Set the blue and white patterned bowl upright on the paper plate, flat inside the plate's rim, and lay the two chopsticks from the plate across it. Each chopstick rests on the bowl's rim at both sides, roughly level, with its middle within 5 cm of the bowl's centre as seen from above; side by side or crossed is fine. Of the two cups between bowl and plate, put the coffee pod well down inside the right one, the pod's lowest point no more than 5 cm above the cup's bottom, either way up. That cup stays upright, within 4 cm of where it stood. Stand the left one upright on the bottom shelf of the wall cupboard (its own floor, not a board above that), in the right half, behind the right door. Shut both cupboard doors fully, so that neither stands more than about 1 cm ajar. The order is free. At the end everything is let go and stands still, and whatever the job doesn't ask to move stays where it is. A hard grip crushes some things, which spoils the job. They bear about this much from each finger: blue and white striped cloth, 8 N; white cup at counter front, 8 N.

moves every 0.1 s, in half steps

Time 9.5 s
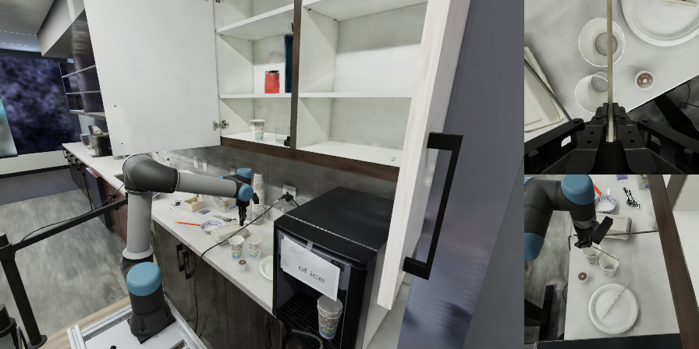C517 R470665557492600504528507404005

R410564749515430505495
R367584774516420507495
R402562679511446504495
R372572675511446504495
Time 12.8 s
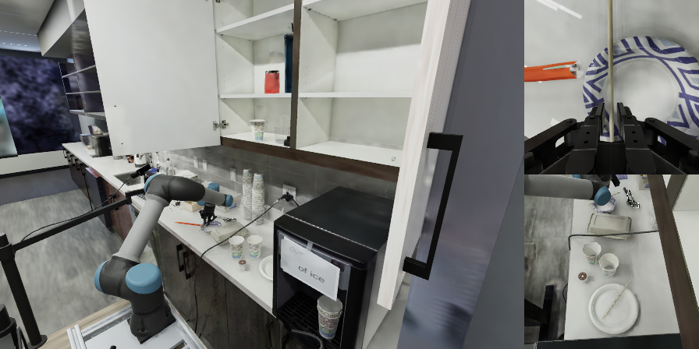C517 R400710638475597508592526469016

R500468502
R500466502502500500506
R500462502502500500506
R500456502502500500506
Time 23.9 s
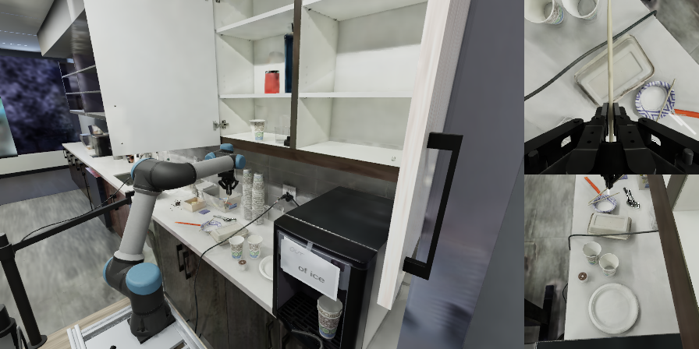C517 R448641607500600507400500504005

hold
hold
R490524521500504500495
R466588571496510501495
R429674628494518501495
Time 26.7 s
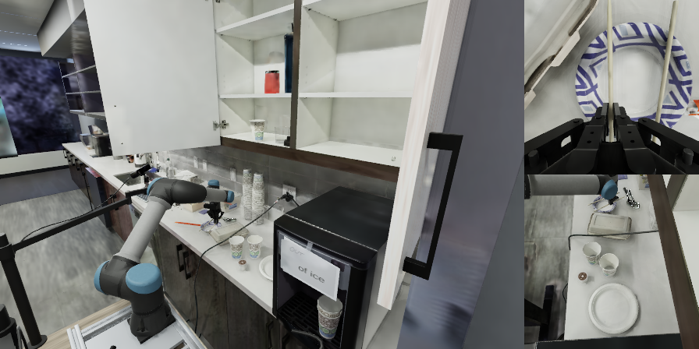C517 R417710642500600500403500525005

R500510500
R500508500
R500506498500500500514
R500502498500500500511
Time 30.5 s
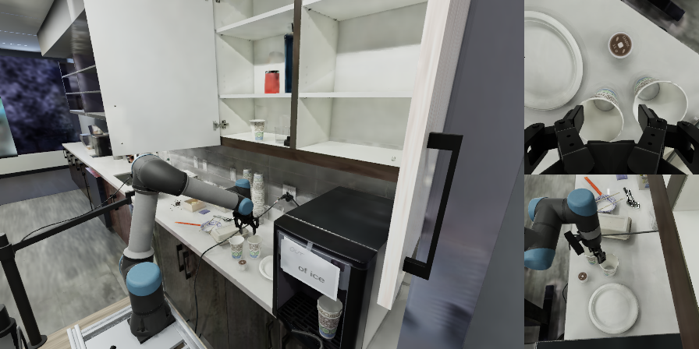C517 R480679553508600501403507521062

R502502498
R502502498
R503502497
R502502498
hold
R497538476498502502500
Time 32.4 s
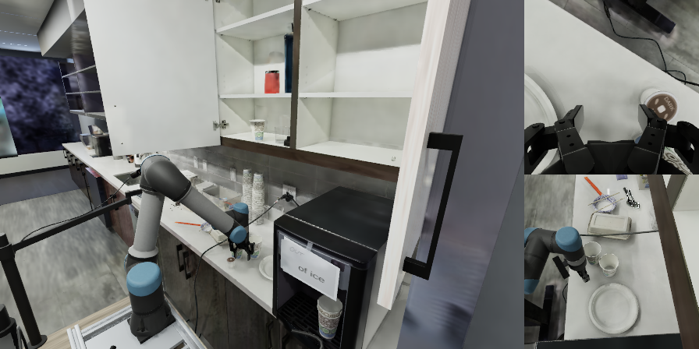C517 R473705534500600500403500524062

R405498535
R380498540
R419498524
R475498505
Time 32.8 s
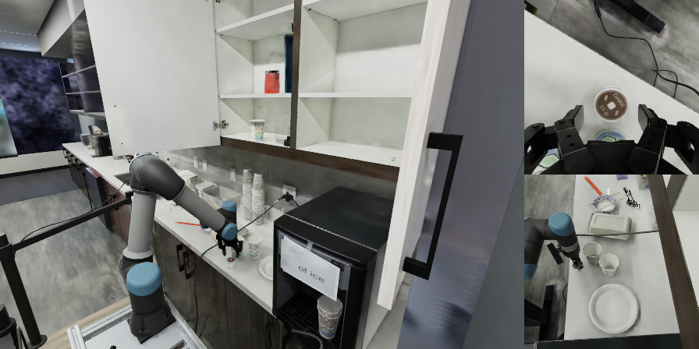C517 R457705539500600499403500524062

hold
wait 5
R500512500
R500524500
R500534500
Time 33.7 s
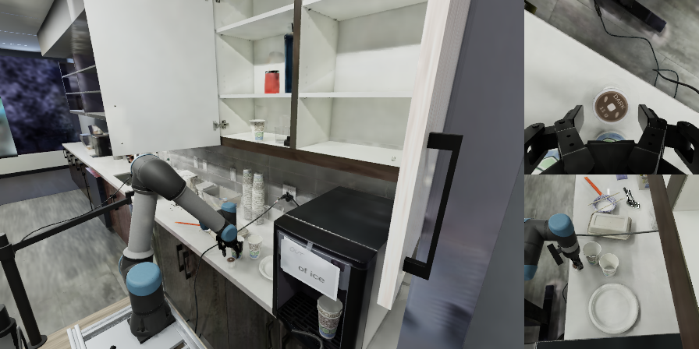C517 R457708539500600500403500524062

R498530500
R498522498
R498516498
R500510498
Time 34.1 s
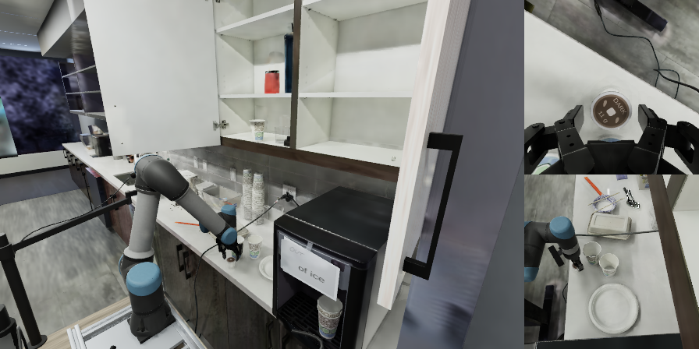C517 R457711539500600500403500524062

R500508500
R500504498500500500484
R500504498500500500484
R500502498500500500485
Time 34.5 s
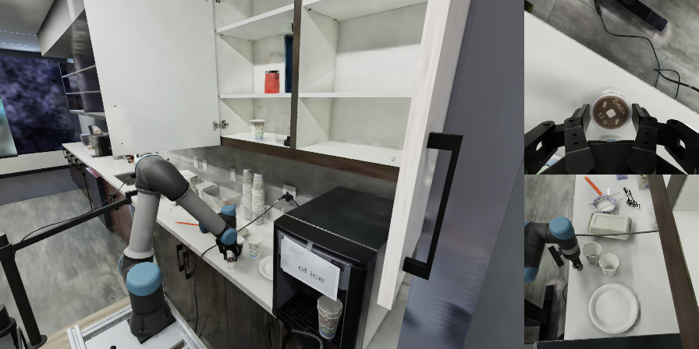C517 R457711539500600500403500524048

hold
R500498500
hold
R500486498
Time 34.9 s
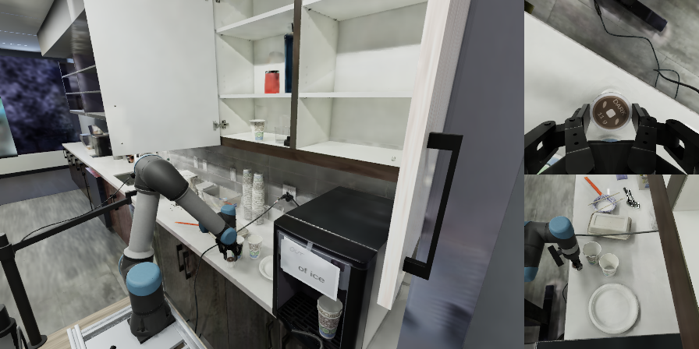C517 R457710539500600500403500524047

R500478498
R501468496
R501466496
R503466497
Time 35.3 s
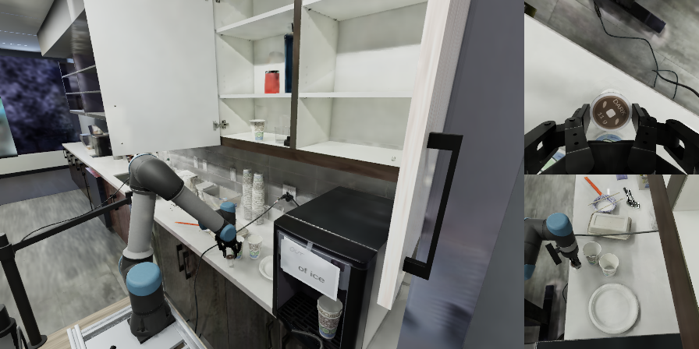C517 R456705538500600500403500524047

R504472499
R504472499
R503470497
R503466497
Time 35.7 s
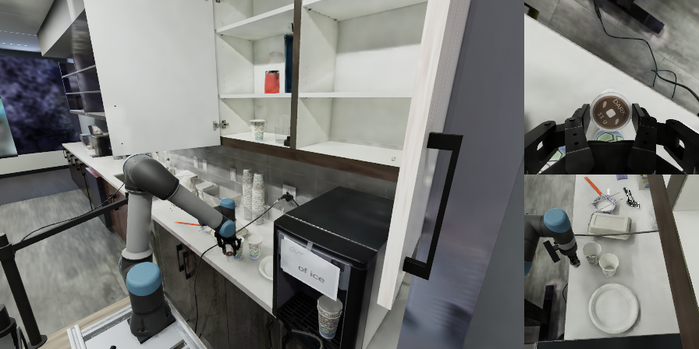C517 R456700537500600500403500524047

R503466495
R503464497
R503464497
R505464497
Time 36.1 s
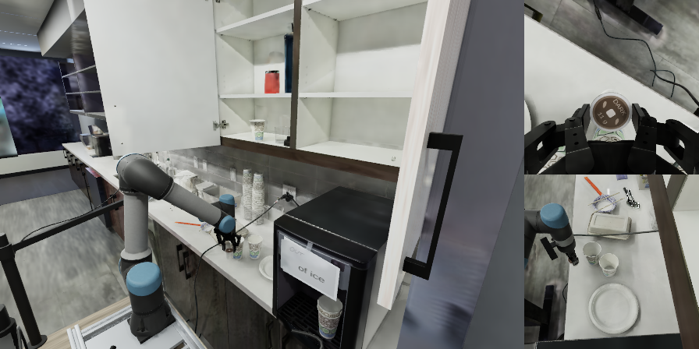C517 R456694537500600500403500524047

R503474497
R503474497
R503472497
R503464497
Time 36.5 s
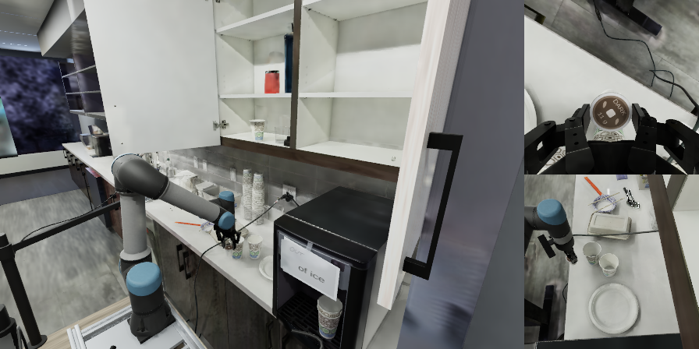C517 R455690536500600500403500524047

R503464497
R503466497
R503466495
R503464495
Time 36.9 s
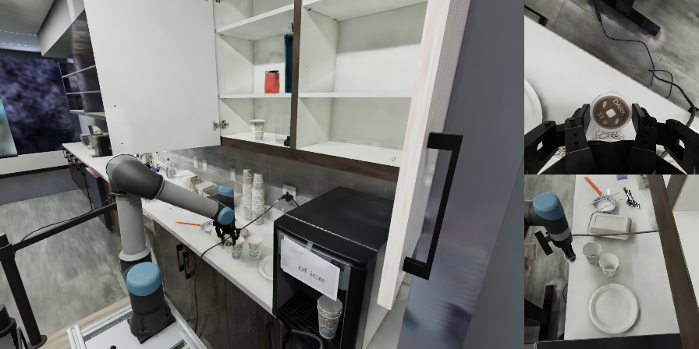C517 R455684535500600500403500524047

R503474497
R506486499
R506496499
R504496499
R504496501
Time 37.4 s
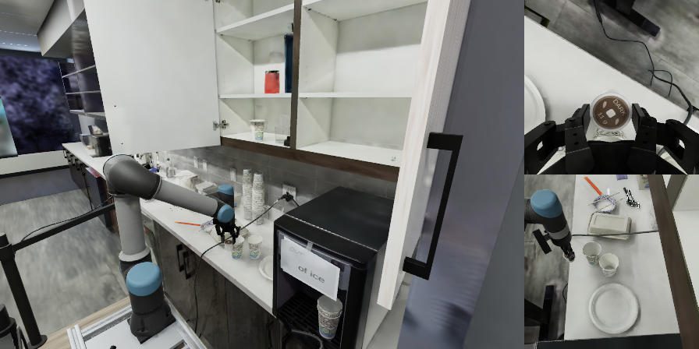C517 R455681535500600500403500524047

R504498501
hold
hold
hold
R502500502500496500500
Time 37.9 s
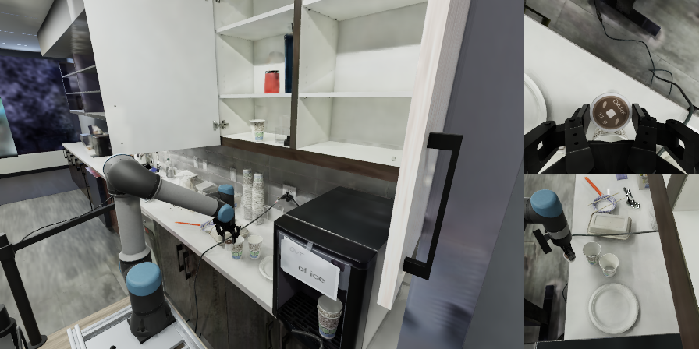C517 R456681535500600500403500524047

R510498508500490500500
R520496516500482500500
R532494526500472500500
R540492532500462500500
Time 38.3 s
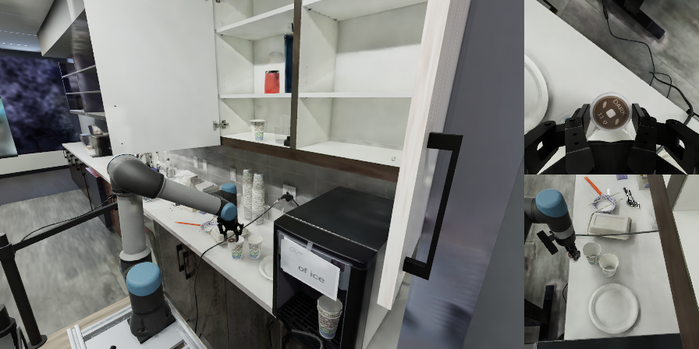C517 R460680539501600500401501511047

R547492539500456502500
R552492542498450502500
R555494547498446500500
R558496549500442500500
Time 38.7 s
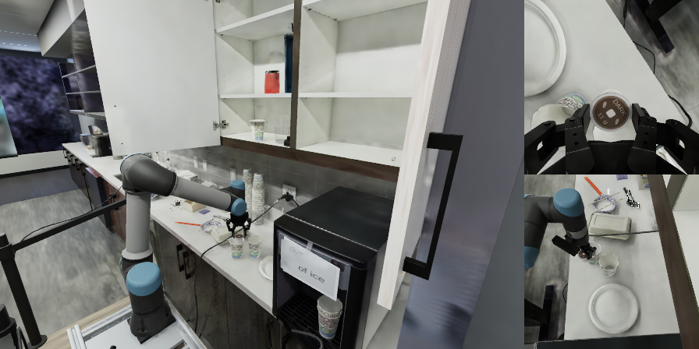C517 R470678546500600500402500479047

R558498551500442500500
R558500551500442500500
R556502549500444500500
R551504546500446500500
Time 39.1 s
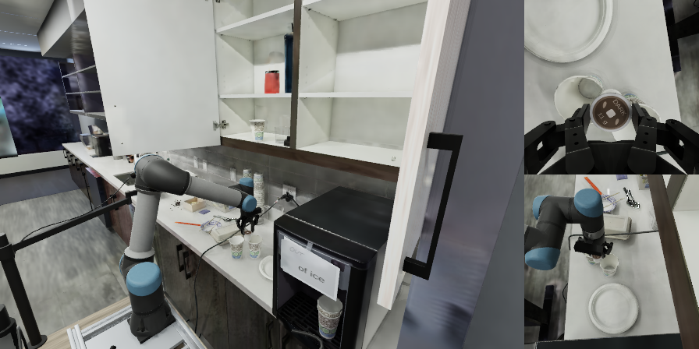C517 R481678555500600500416500445047

R544504542500450500500
R539504537500456500500
R531504532500464500500
R524506524498474500500
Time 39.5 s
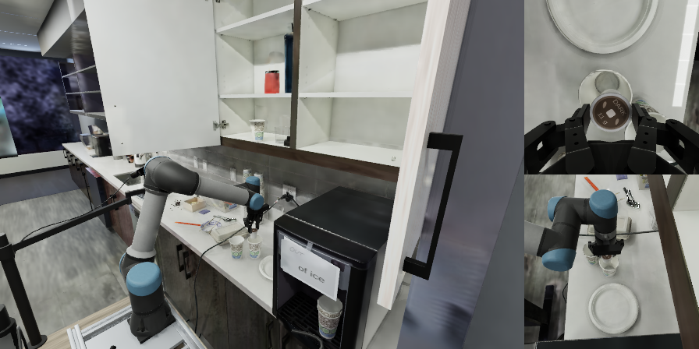C517 R488679562500600500434500425047

R514504515498484500500
R504504507500492500500
R497502505
R497502503
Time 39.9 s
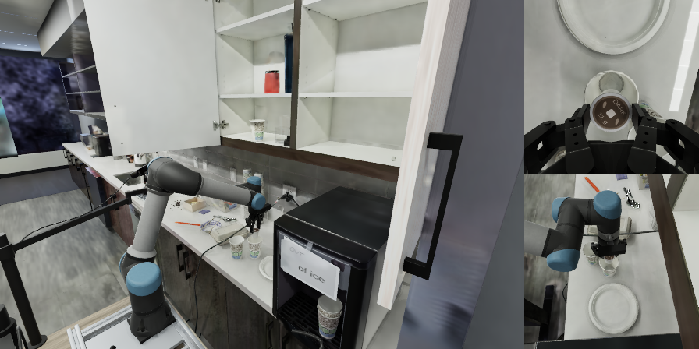C517 R489679563500600500437500422047

R497500503
hold
hold
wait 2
R498512500
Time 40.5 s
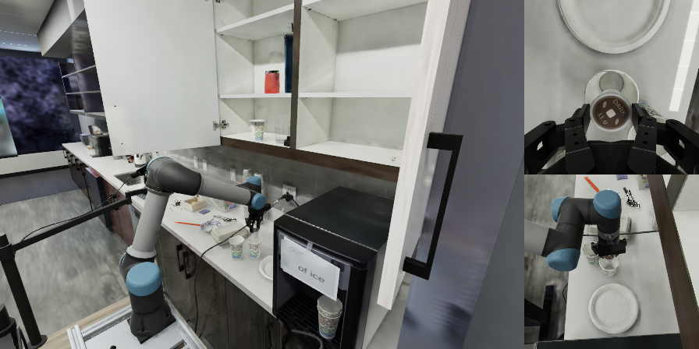C517 R489679563500600500438500422047

R498524500
R500534498
R500528498
R500528498
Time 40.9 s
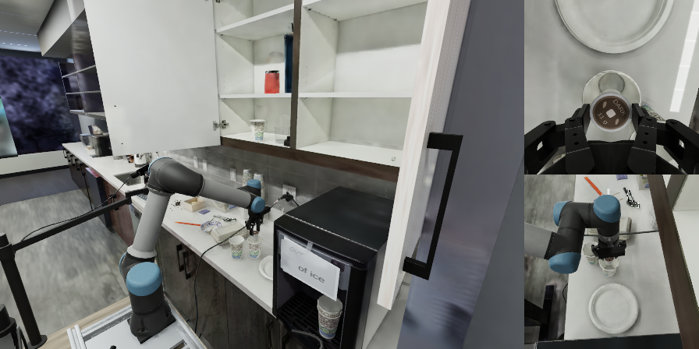C517 R489684563501600500438501422047

R500530500
R500538498
R500538498
R498538498
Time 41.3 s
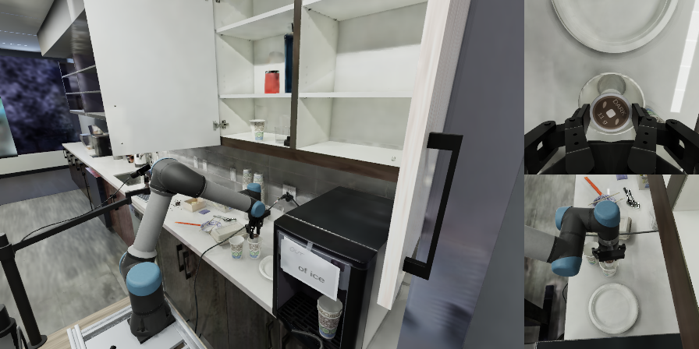C517 R489689563501600500438501422047

R500536498
R500534498
R500524498
R500516498
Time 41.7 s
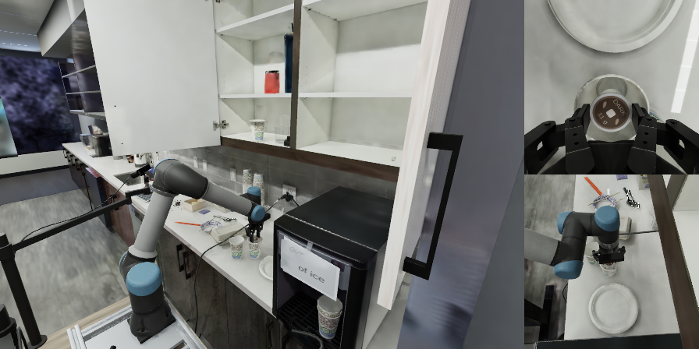C517 R489694563501600500438501422047

R500510498
R500508498
R500506498498500502505
R500506498498500502505
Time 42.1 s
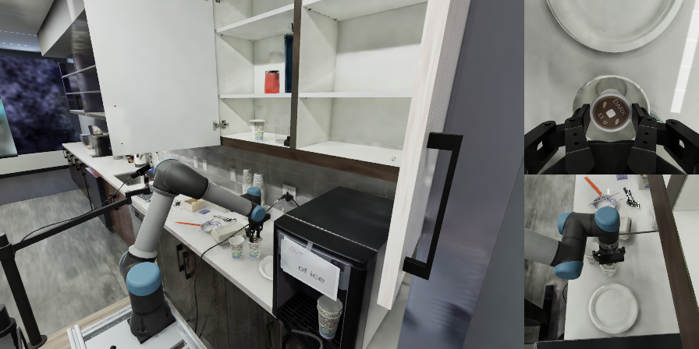C517 R489695563500600500438500422049

R500504498498500502505
hold
R500490498
R502476500
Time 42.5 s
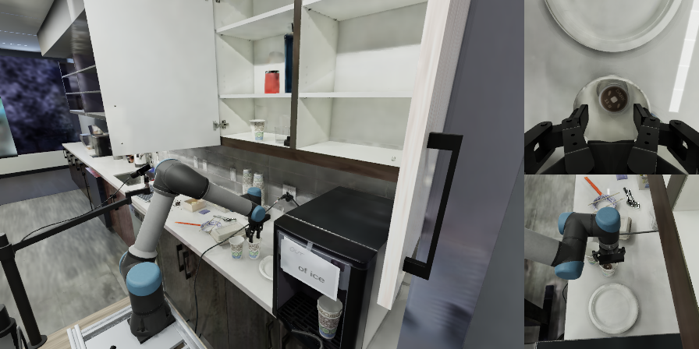C517 R488694563499600499438499422052

R502466500
R502462502
R502462500
R502466502
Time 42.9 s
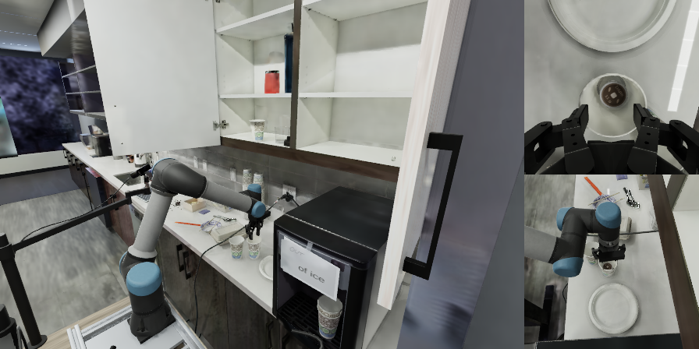C517 R488689563499600499438499422052

R502466502502500498533
R502464502502500498533
R502472500502500498533
R502482502500500500521
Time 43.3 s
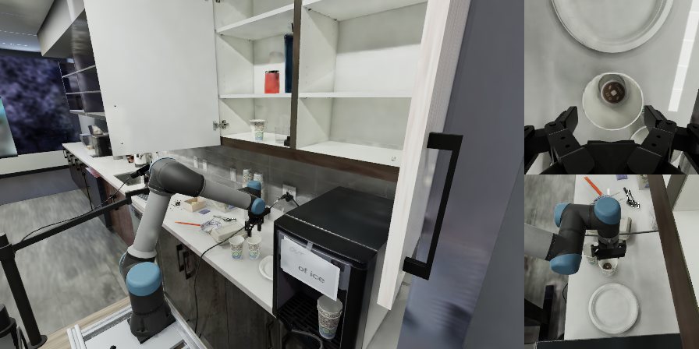C517 R488685563500600500438499422080

R502490502500500500510
R502492502
R502496500
R500496500
R500496500
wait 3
R500498500502498498500
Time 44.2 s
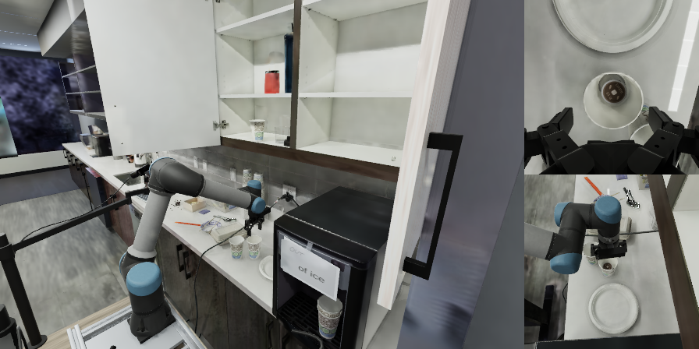C517 R489684563500600500438500422085

R496502501503492495500
R490508502506484490500
R482512504507476484500
R477514505508470480500
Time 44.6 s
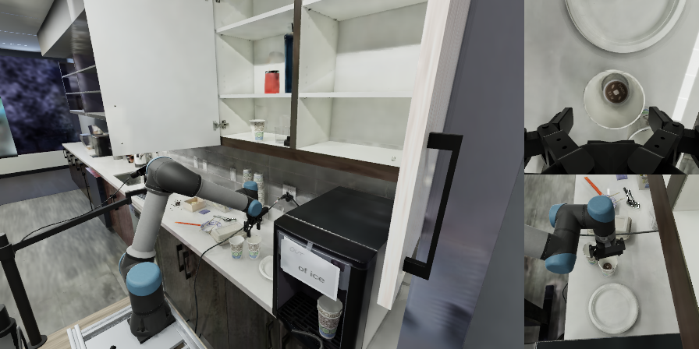C517 R487686563507600504447507416085

R470512502509462476500
R463512500510458471500
R456508497509454467500
R451504492509454465500
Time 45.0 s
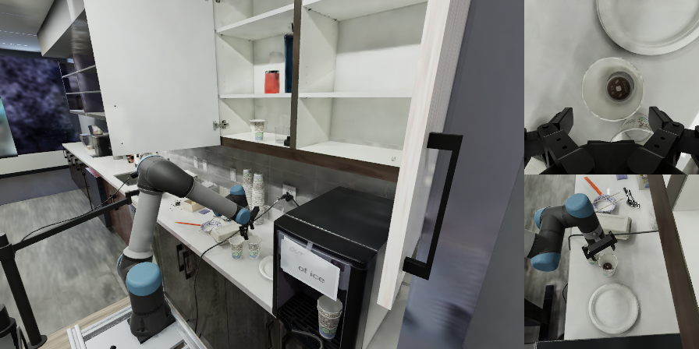C517 R481687563523596514473520406085

R446498487507452464500
R441494482506454462500
R438490477504456460500
R437486473502458461500
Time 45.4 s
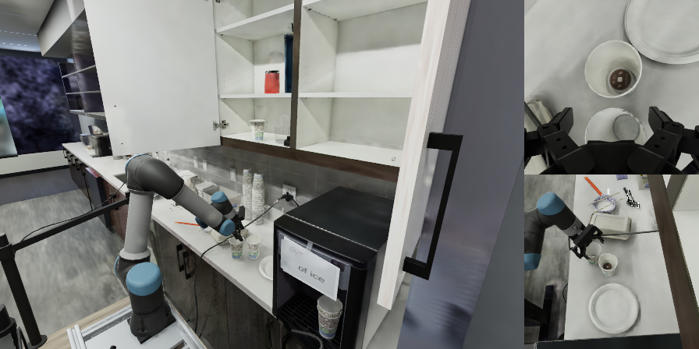C517 R471686559540588526507526404085

R438482468500462463500
R442480468501466465500
R446480469500472469500
R453482473501476475500
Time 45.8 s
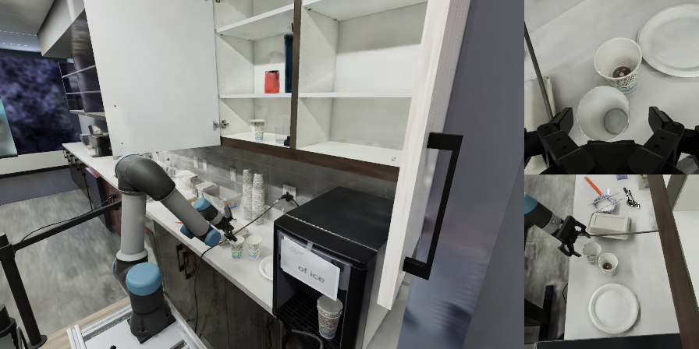C517 R461682554552578536532522408085

R465486479500482482500
R476492485500490490500
R488498492499496494500
R495500497
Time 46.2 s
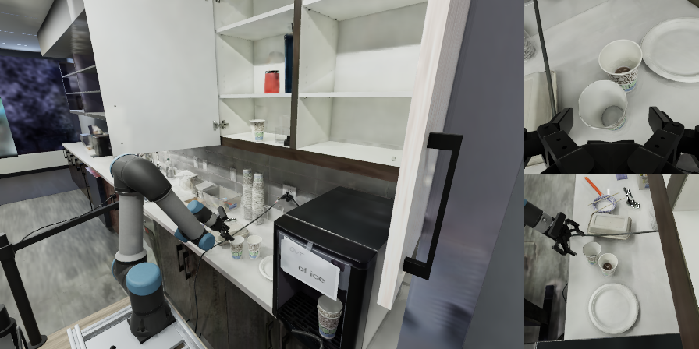C517 R457680551555574539538520410085

R498502500
R496504501
R496504501
R498504500
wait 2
R500504500
R501510506499498496500
R502518510500496490500
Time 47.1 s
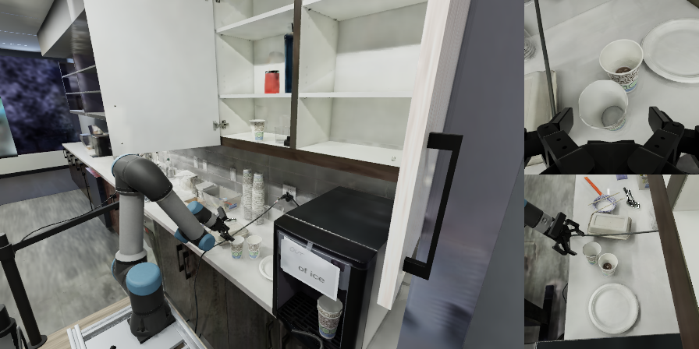C517 R457681552556573540540519410085

R501526516499494484500
R499532516498494482500
R496538517497492478500
R493542514499492476500
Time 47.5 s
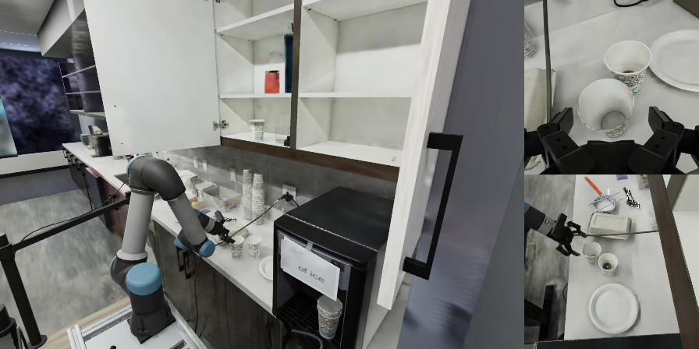C517 R457687555563566542545513412085

R488544511500492473500
R482544504501494475500
R477542499499494476500
R476538493499496478500
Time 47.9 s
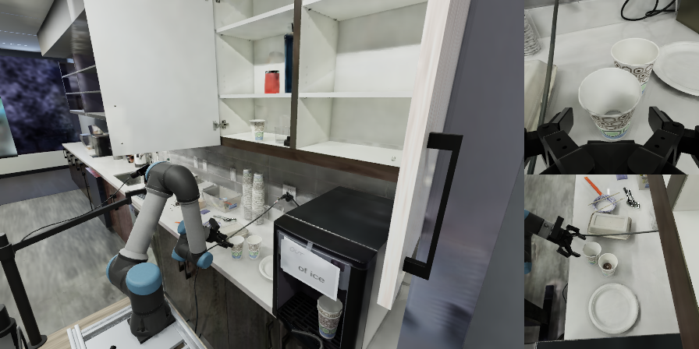C517 R454695556571555545550505414085

R475534489500496480500
R477528487501498484500
R481520488499498488500
R488512492501498494500
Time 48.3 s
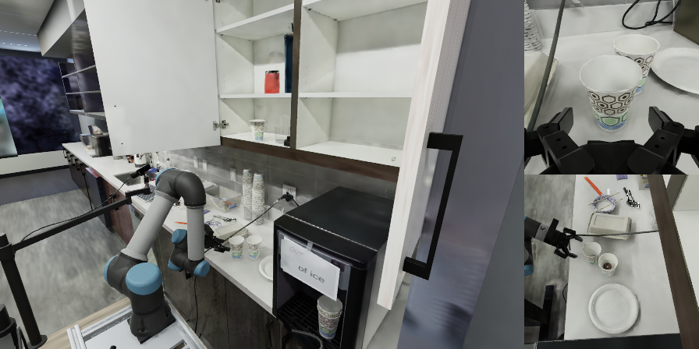C517 R450699554575547546552501414085

R495506495
R498504498
hold
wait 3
R510506506
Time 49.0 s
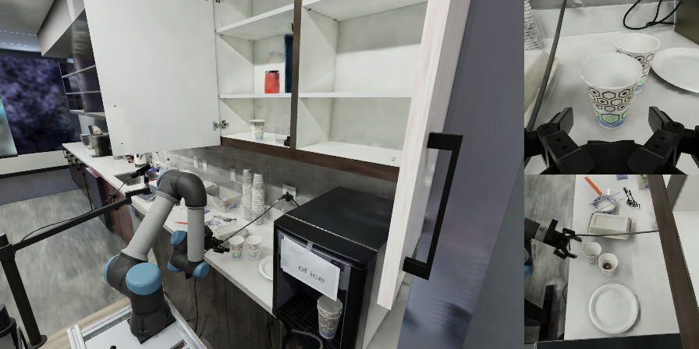C517 R450700553575547547552501415085

R519512510
R526516515
R525514513
R525514513
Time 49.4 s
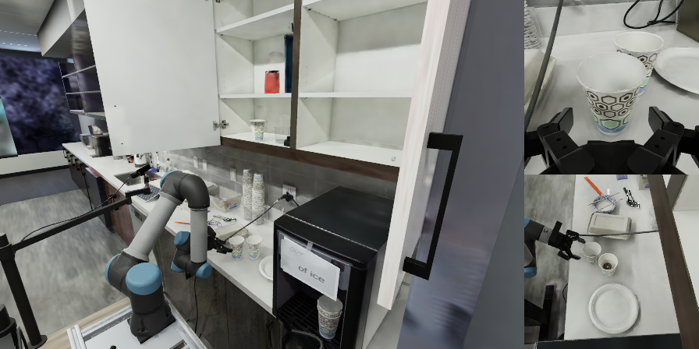C517 R454702556575547547553501415085

R525516513
R526516515
R526516517
R528516514
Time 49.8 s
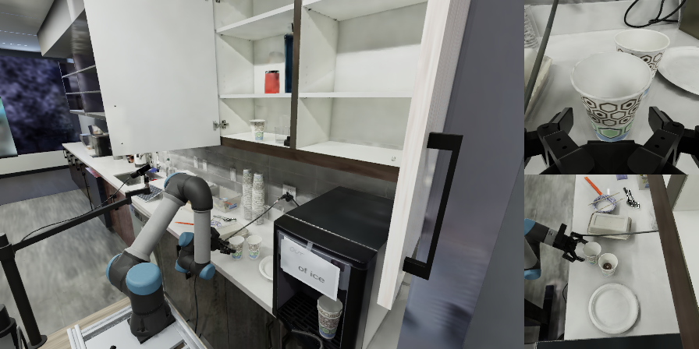C517 R458705558575547547553501415085

R528516514
R528516514
R523514513
R516510509
